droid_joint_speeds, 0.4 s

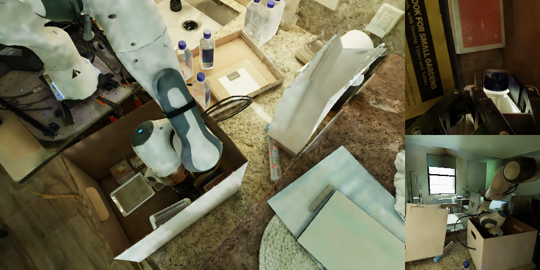R joints 13 43 -7 -112 117 174 0, 613 -5 41, 46 7 -88, 86 -28 43, 38. Camera 756 -140 883, -31 33 -89, 74 68 -1

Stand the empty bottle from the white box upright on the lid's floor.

[0.00, 0.00, 0.00, 0.00, -0.01, 0.00, 0.00, 0.61]
